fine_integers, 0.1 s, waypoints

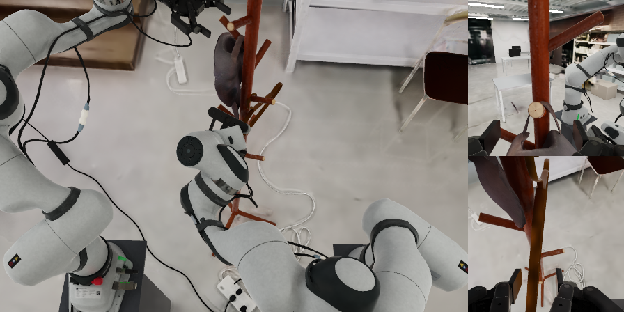R 346 18 1235, 50 -28 -82, -49 -87 0, 45. L 514 56 1560, -53 -83 -16, -84 54 -2, 86. Camera -234 25 2353, 43 -1 -90, 2 -100 2
34616,1802,123535,27655,-7207,8651,4484,51426,5584,155976,8480,-15826,7404,8633

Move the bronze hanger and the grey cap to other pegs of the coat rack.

32424,1297,125396,27535,-7108,8795,4467,53065,7945,157495,8580,-15822,7131,8662
